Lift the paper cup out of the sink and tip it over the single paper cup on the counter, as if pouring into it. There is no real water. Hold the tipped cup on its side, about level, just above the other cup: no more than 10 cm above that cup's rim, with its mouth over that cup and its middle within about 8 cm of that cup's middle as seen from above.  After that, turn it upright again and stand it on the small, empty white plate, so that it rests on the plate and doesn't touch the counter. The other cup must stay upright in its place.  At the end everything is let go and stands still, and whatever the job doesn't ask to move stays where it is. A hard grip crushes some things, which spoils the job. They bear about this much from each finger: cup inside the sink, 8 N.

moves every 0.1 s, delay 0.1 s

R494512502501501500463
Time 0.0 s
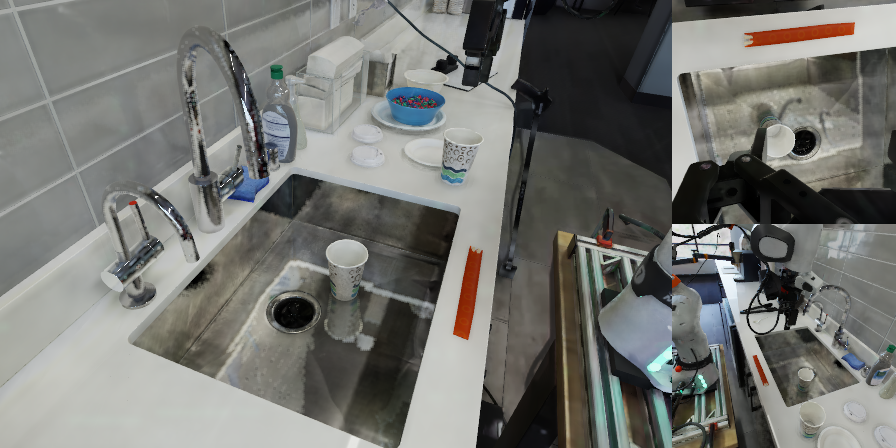C538 R555556405496597478454478414088e649465346

R489524503502501500463
R483536504503502499465
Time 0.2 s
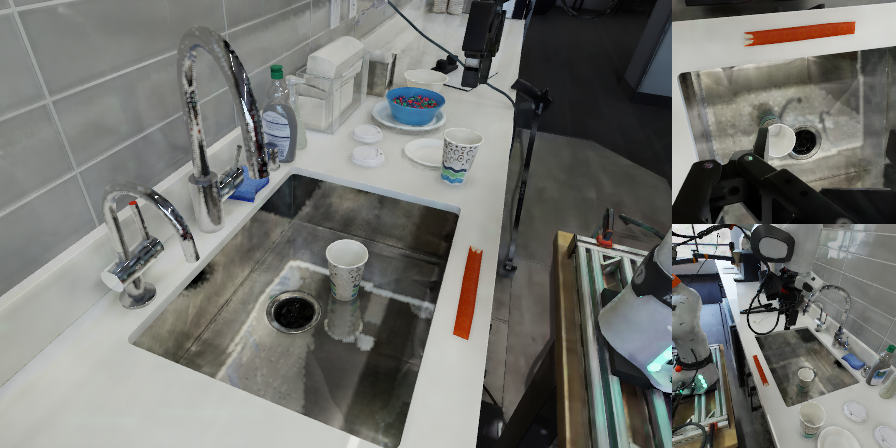C538 R555557406496597478454479414081e648465346

R479543504503503498476
R477545503503503498486
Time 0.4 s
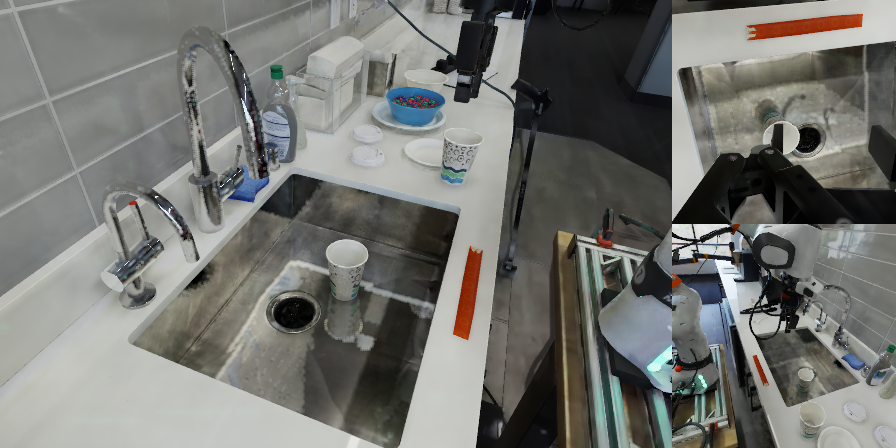C538 R553562407496598480453480414061e646464348

R476545503503504498500
R475545503503504499500
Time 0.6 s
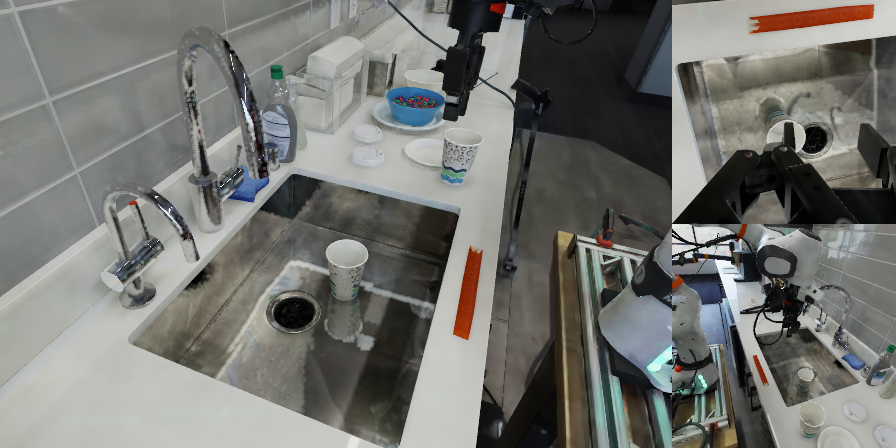C538 R550569408497598482452482414052e642463350

R475544504502504499500
R475544504502504499500
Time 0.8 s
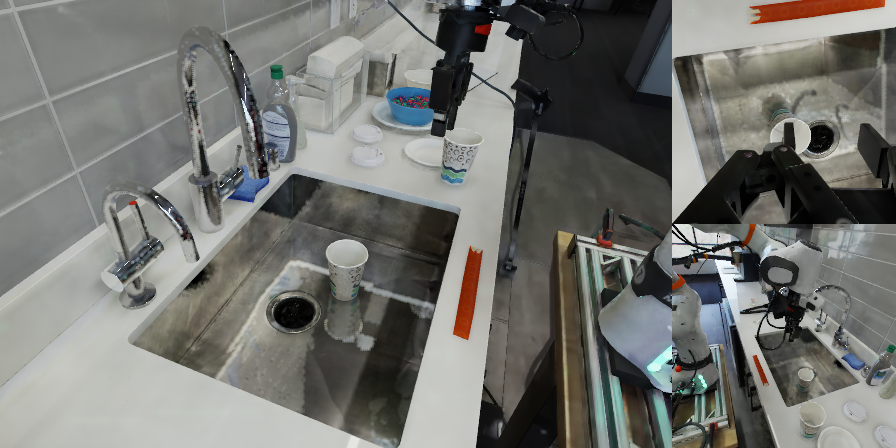C538 R547575408497599483451484414052e637462352

R475544504503505499500
R475544504503505498500
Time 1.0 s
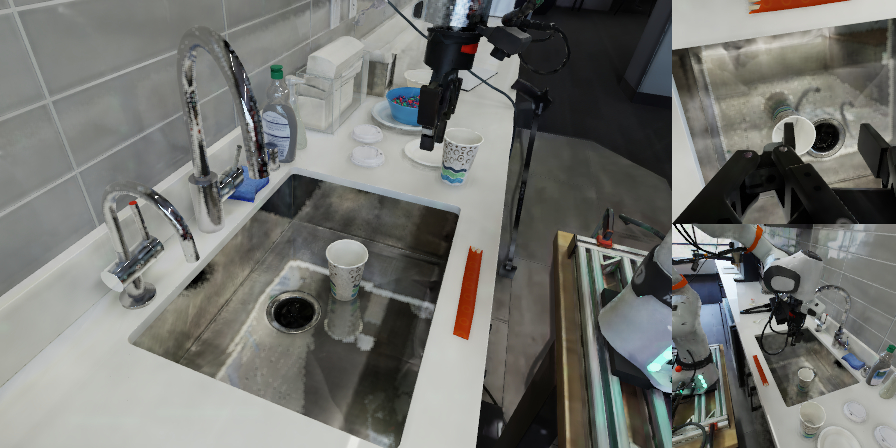C538 R544582409497599485450485415052e631461355

R475545503503505498500
R475545503503504499500
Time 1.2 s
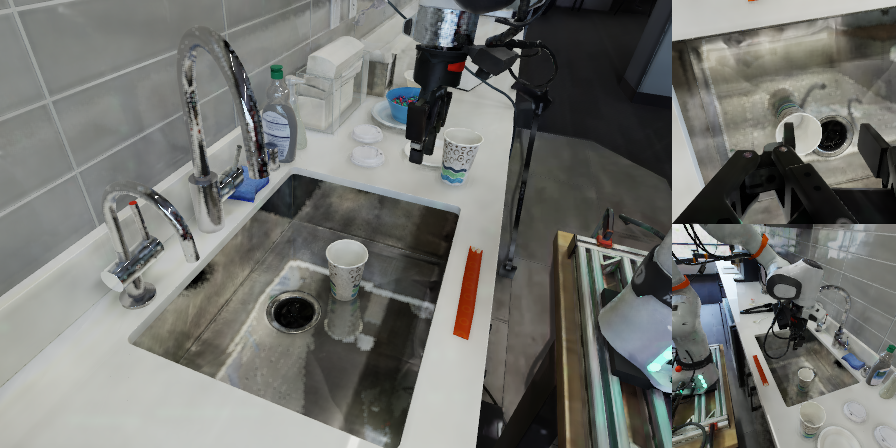C538 R541588410497599487448487415052e625461357

R474544504503504499500
R474544505503504499500
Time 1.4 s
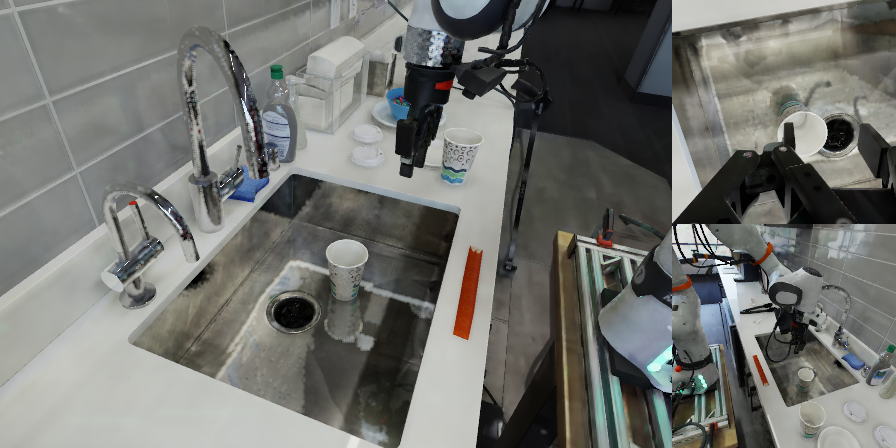C538 R538595410497599489447489416052e619462360

R473545506502505498500
R472544507502505498500
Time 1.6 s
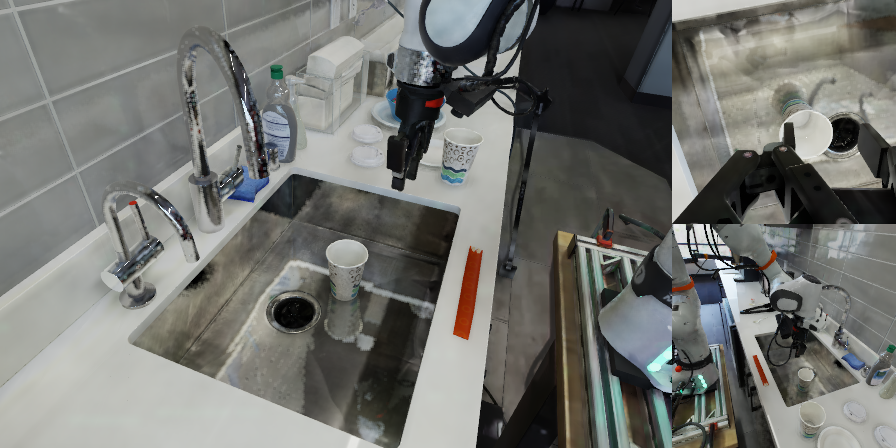C538 R536601411498600490446491416052e612463362

R470545509503505499500
R469546509503504499500
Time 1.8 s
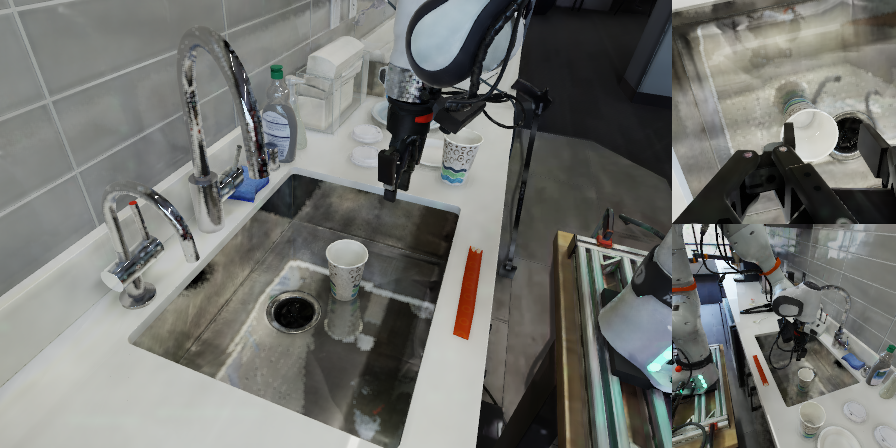C538 R533608411498600492445492417052e605464365

R469545508503504499500
R469546508503505499500
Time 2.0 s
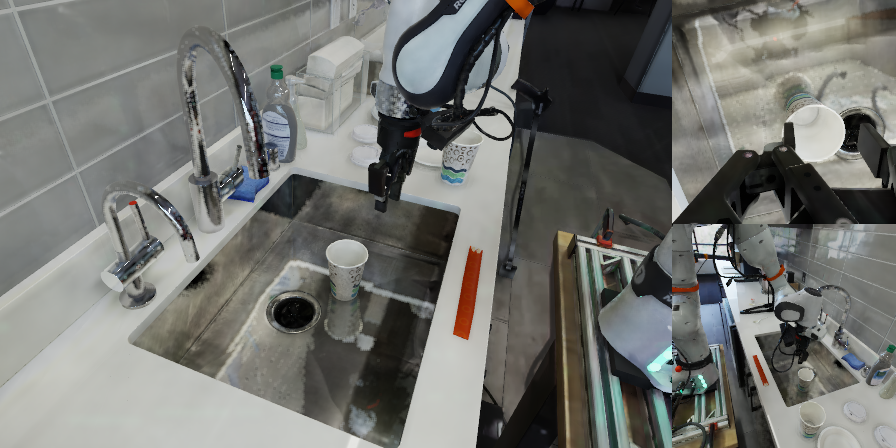C538 R530614412498600494444494418052e598467367

R469546508503505499500
R470544508503505499500
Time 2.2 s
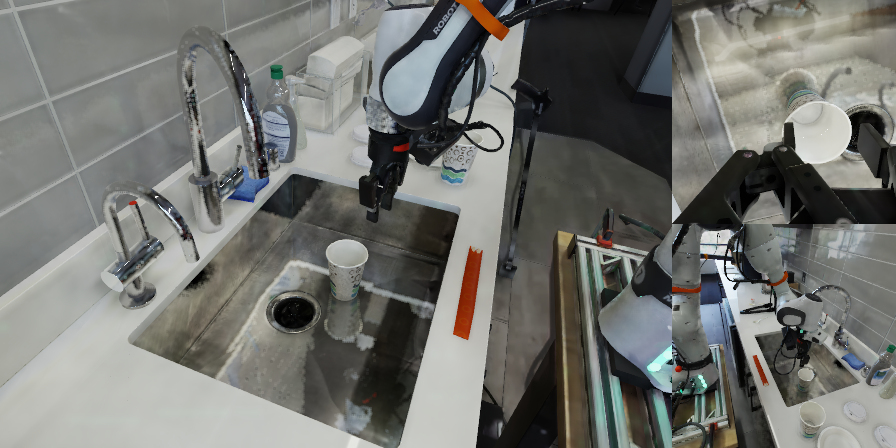C538 R527620413499600495443495418052e591470369

R476534506502504499500
R478529506501503499500
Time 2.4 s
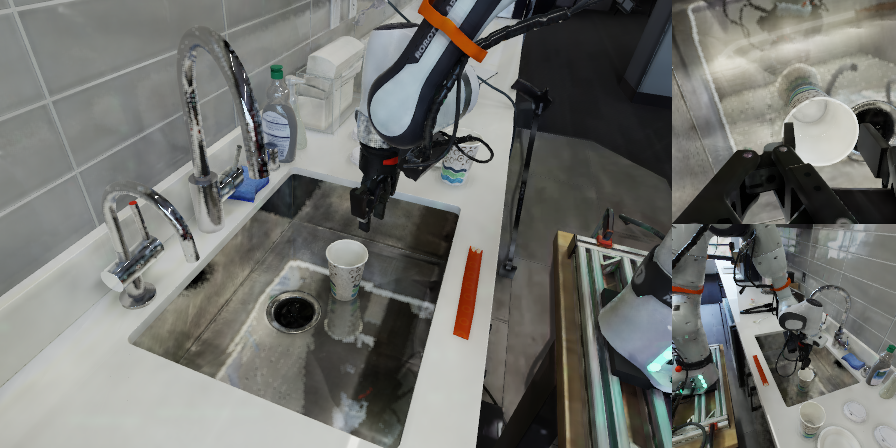C538 R524627414500600497441497419052e585474371

R479524505501503500500
R480521505501503501500
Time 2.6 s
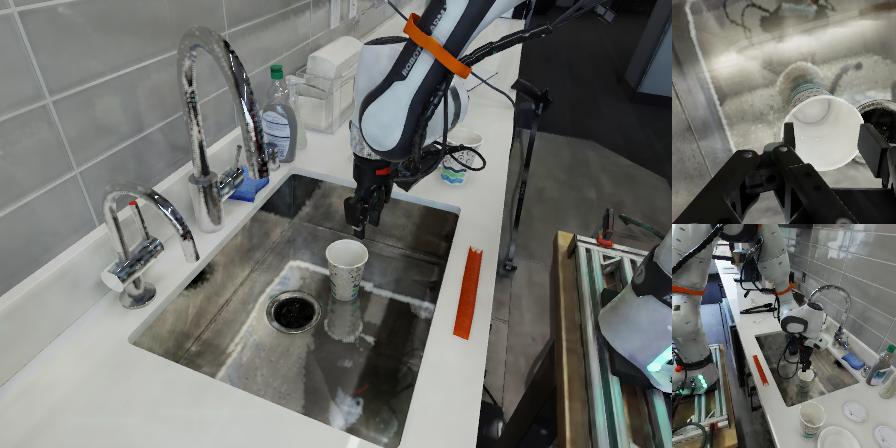C538 R522631414501600498441498419052e581477372

R482519504501503501500
R484517503501503500500
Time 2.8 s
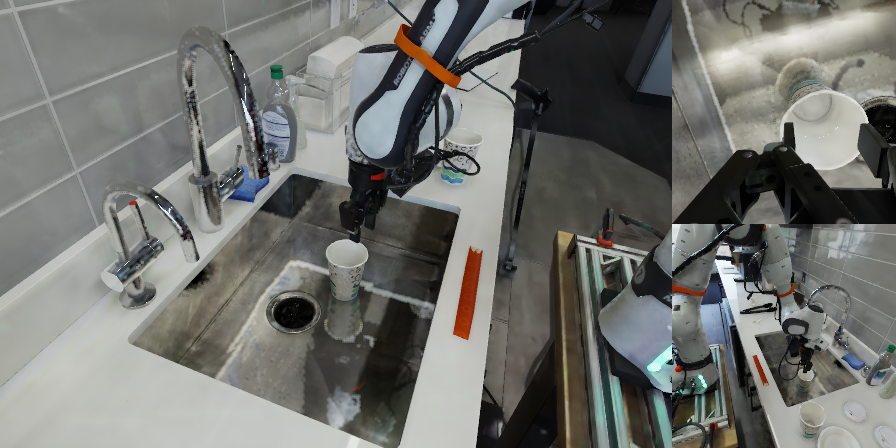C538 R521634415500600498441499419052e578479373

R486514502501503500500
R486512502501503500500
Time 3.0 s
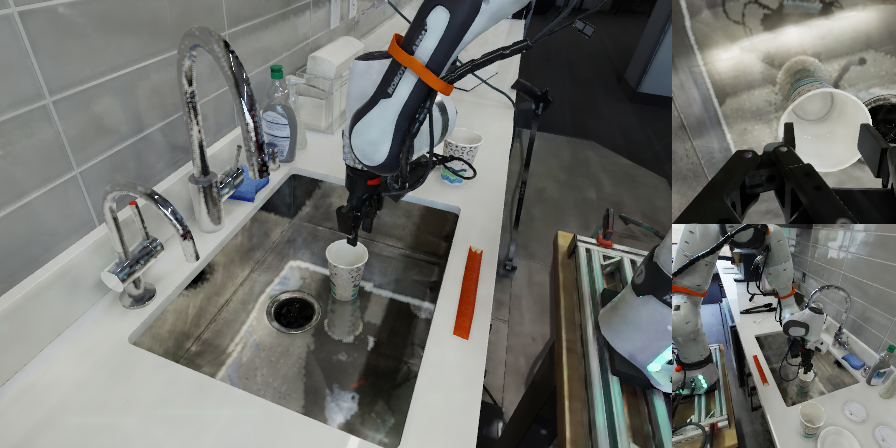C538 R520636415501600499440499420052e576481373

R487511502501503501500
R487510502501503501500
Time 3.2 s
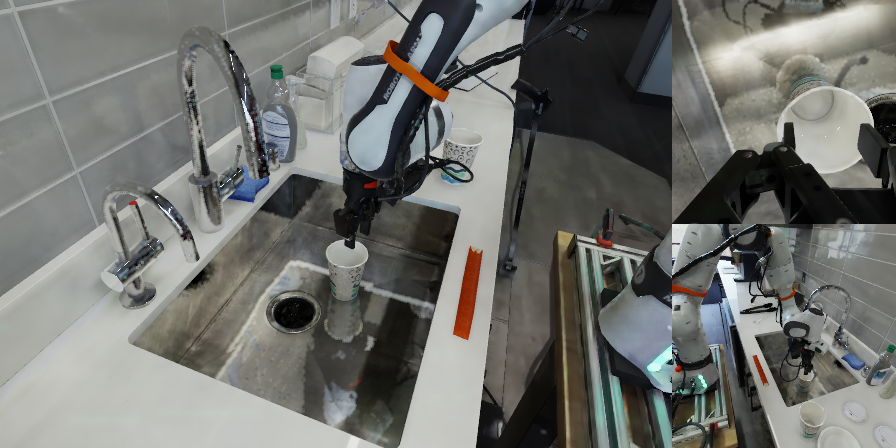C538 R519638415501600499440500420052e574482373

R488510502
R490507501
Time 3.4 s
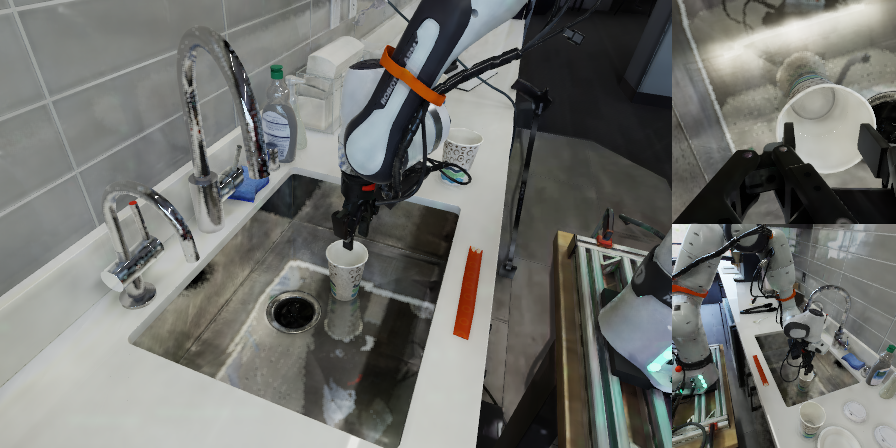C538 R518639416501600500440500420052e573483374

R491505501
R491503500
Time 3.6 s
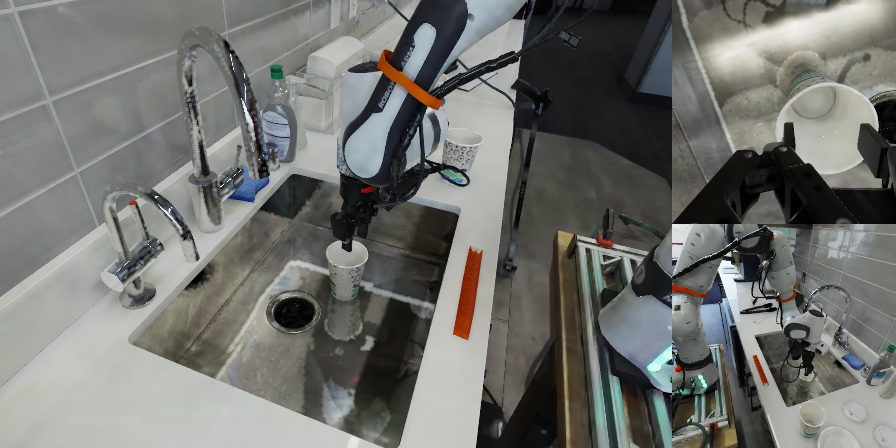C538 R518640416501600500439501420052e573484374

R492501500
R492501500
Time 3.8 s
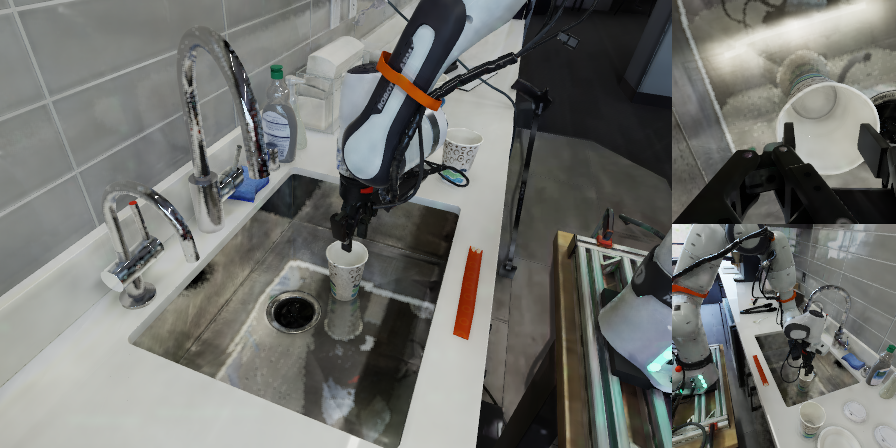C538 R517640416501600500439501420052e572484374

R492501499
R493501499
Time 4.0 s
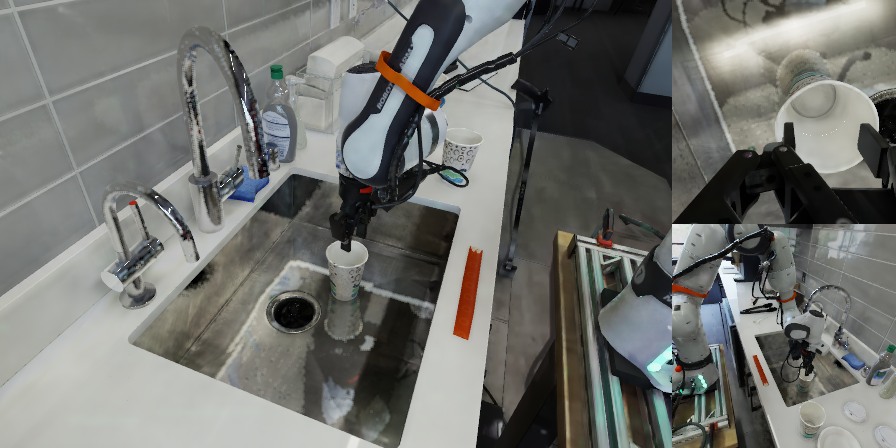C538 R517640416501600500439500421052e572484374

R496501499
R498501500
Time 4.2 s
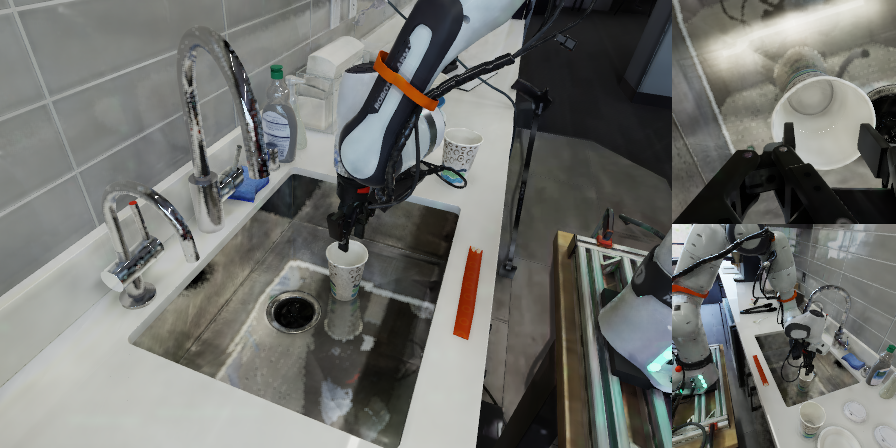C538 R516640416500600500438500421052e572484374

hold
hold
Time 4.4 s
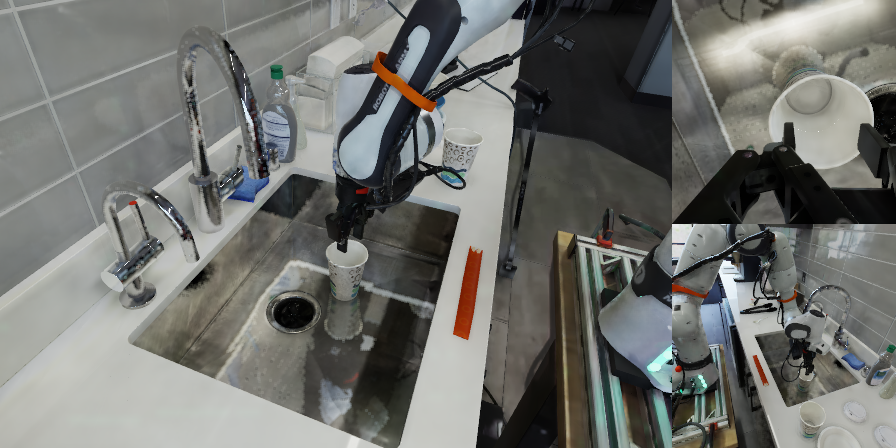C538 R515640416500600500438500422052e572485374

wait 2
R500505501
R498511502
R498518502
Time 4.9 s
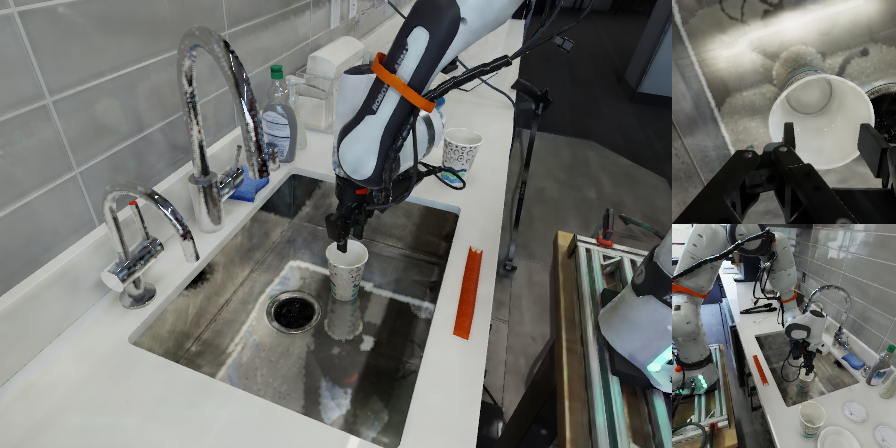C538 R515641416500600500438500422052e571485374

R498523501
R499525501
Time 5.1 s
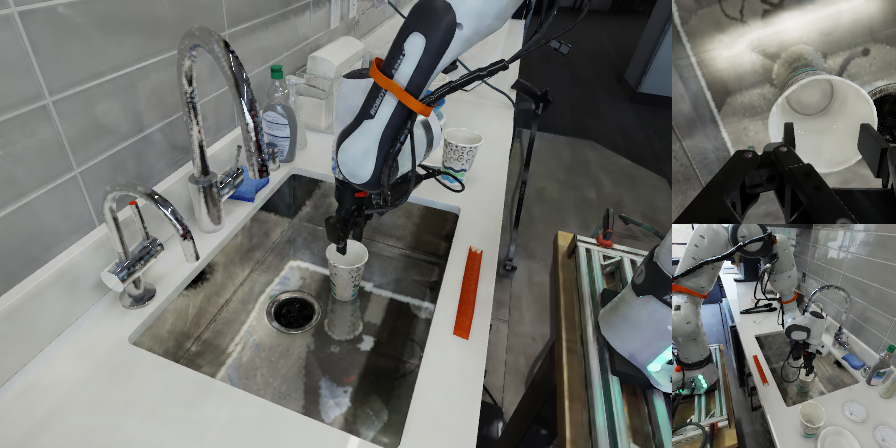C538 R515643416500600500437500422052e570487374

R499523502
R499517503
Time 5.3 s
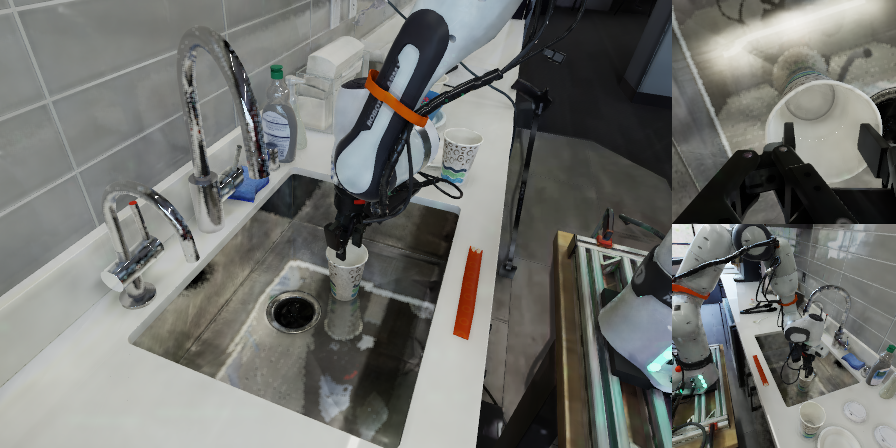C538 R515646415501600500437501422052e568489375

R499513504
R499510504
